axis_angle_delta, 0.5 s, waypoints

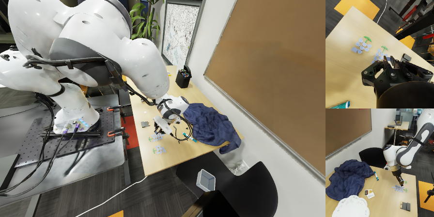R 416 -157 79, -43 5 -90, -42 87 25, 21. Camera 250 -507 754, 33 61 -73, 92 -37 10

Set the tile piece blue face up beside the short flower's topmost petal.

position: 2.0 -5.2 -1.6; rotation: -0.48 0.54 -0.69 26.7; gripper: 0.0
